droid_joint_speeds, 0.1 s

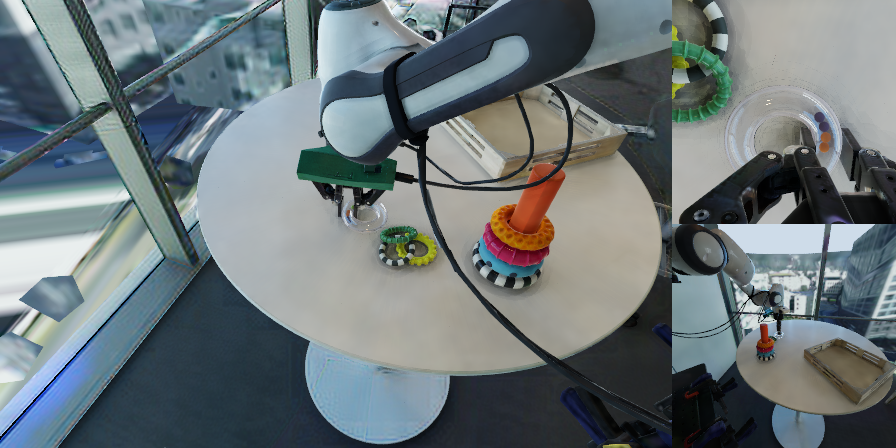R joints 20 58 1 -70 -2 129 62, 707 262 16, 0 0 -100, 64 77 0, 23. Camera 281 510 499, 61 -32 -72, -47 -88 -1

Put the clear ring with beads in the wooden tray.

[0.01, -0.01, -0.01, -0.04, -0.01, 0.04, 0.01, 1.00]
